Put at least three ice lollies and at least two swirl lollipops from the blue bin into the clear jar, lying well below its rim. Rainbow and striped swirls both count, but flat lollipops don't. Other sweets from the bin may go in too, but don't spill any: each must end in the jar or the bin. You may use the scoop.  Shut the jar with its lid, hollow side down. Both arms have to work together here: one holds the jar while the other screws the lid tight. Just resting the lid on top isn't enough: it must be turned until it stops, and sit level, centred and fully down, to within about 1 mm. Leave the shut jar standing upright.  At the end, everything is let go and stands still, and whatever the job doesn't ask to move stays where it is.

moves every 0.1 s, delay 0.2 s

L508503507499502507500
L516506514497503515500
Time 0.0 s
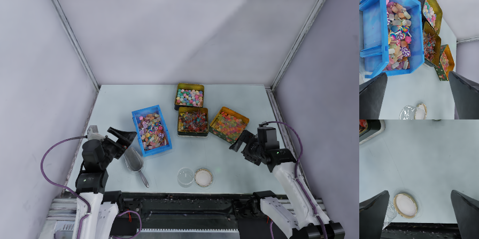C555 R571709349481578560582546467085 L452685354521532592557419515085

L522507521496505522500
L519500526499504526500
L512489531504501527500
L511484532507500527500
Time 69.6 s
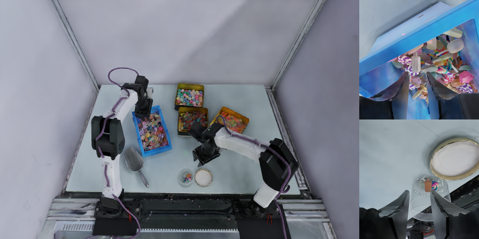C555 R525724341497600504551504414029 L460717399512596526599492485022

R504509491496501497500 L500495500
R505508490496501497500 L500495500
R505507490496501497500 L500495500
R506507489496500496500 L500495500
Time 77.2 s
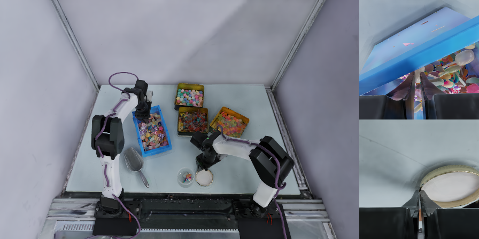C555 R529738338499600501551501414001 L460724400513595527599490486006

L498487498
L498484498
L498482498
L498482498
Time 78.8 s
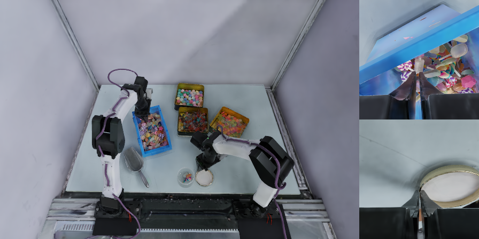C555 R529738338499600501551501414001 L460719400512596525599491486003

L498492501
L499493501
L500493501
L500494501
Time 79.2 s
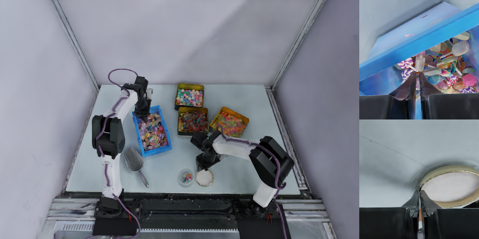C555 R529738338499600501551501414001 L459719400511596525599492486003

L500496501
hold
L500502501
L500503501
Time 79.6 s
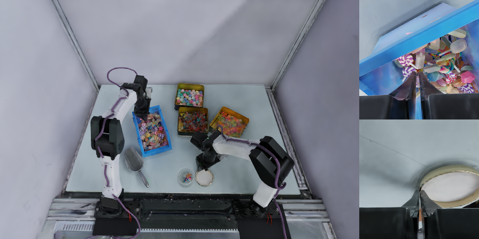C555 R529738338499600501551501414001 L459716400511596527599492486003

L500503501
L500503501
L500503501
L500503501
L500502501
L500502501
L500503501
L500503500
L501498502502505501512
L502493503504511501512
L503493505506517502509
L505493506508522502500
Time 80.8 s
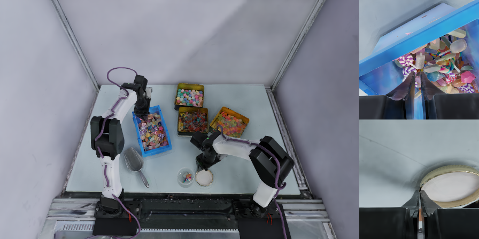C555 R529738338499600501551501414001 L459716400511596527598493484014

L507492506509525502500
L509492505509527501500
L509493503509528501500
L509493503509528501500
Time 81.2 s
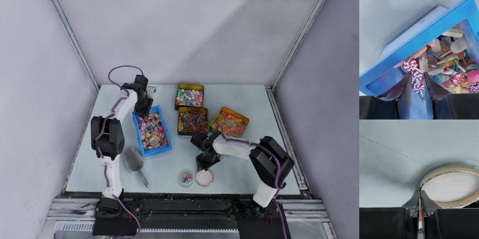C555 R529738338499600501551501414001 L459716402513594530595497467015

L509494503510528501500
L509493504510528501500
L510493504510529501500
L510492505510529501500
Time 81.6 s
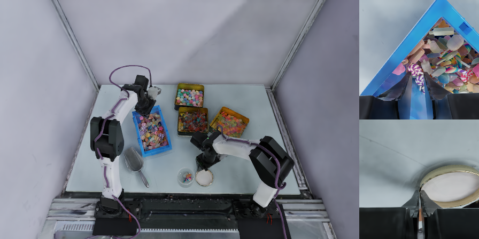C555 R529738338499600501551501414001 L459716404519593532584502446015

L510493504510529501500
L511494502510529501500
L511494502510529501500
L511493503510529500500
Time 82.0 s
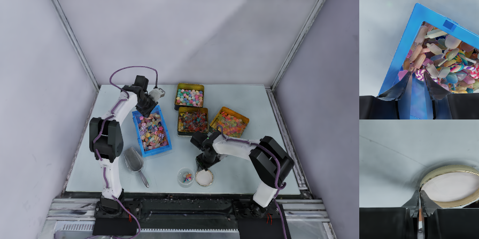C555 R529738338499600501551501414001 L460715406525591534565510425015

L512493504510529500500
L511493503510529500500
L509494500507522499500
L507494498505514499500
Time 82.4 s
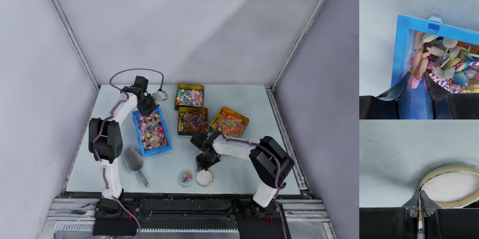C555 R529738338499600501551501414001 L461715408531589534547516413015

L506494498503508498500
L505495497502505497500
L504495496501504497500
L504495496501503497500
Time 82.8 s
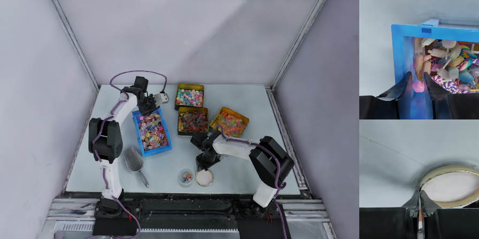C555 R529738338499600501551501414001 L462715409534588533535521409015

L503496496501502497500
L502497497
hold
hold
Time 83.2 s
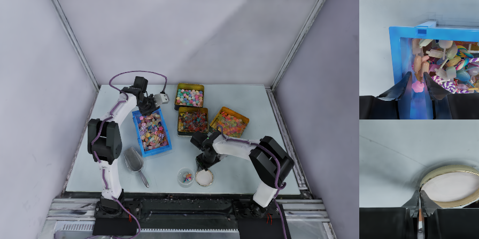C555 R529738338499600501551501414001 L463714409537587533533521408015

L500502501
L500502500
L499502500
L500502500
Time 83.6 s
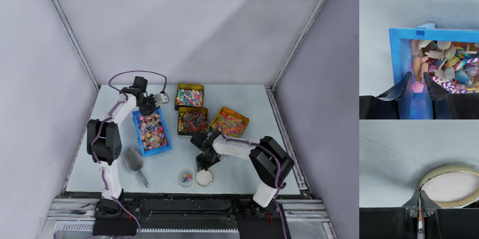C555 R529738338499600501551501414001 L464713408538586533532521408015

L499502500
L499502500
L499502500
L499502500
L500502500
L500502500
L500502500
L499502500
L499502500
L499502500
hold
L499509503
L498514505
L498518506
L498521506
L497521505
L497519505
L496515504
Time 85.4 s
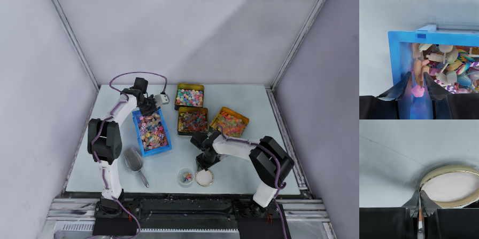C555 R529738338499600501551501414001 L464716409538586533532521408015

L496514504
L496515504
L497517504
L497517503
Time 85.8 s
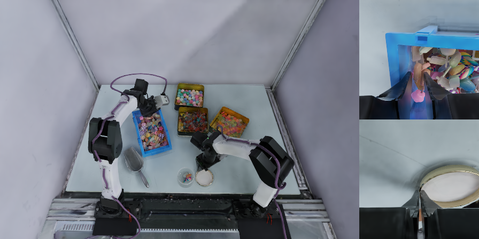C555 R529738338499600501551501414001 L464718410538586534533522408015

L497514503
L497511503
L497510503
L497510503
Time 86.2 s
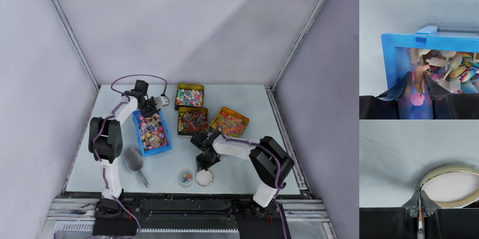C555 R529738338499600501551501414001 L464720410538586533533521408015

L497510503
L497510503
L497509503
L497510502
L497510502
L498510500
